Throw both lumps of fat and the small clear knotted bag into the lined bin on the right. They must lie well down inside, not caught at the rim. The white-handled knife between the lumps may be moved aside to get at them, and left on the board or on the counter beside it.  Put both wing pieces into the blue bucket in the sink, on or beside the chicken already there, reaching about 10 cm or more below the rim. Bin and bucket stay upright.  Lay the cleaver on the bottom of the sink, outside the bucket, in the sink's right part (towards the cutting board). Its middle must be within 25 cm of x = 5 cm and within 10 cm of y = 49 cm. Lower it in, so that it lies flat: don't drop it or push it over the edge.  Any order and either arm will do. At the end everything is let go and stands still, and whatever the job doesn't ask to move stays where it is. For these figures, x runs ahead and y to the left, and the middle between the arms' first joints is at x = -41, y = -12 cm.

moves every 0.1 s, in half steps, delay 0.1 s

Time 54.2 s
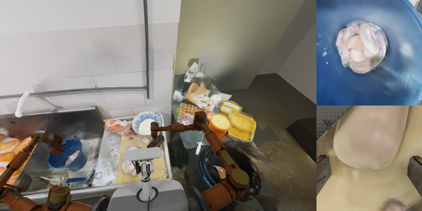C548 R489775364503600501571497570056e570698377 L287767363513599510550502413084e283694272

R493500505
R495500506
R495500506
R495500506
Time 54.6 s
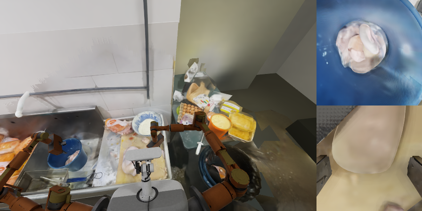C548 R489775365503600501571497570056e569698377 L287767363513599510550502413084e283694272

R495500506
R496500504
R496500504
R496500504
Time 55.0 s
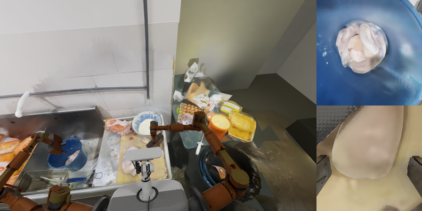C548 R488775366503600501571497570056e568698377 L287767363513599510550502413084e283694272

R498500504
R498500504
R496502504
R496500504
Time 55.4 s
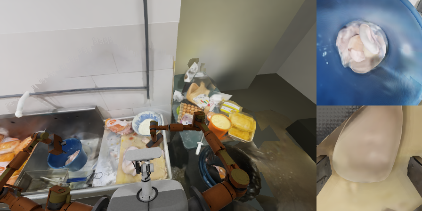C548 R487775366503600501571497570056e568698377 L287767363513599510550502413084e283694272

R496500504
R496500504
R498500504
R500502502500500500495
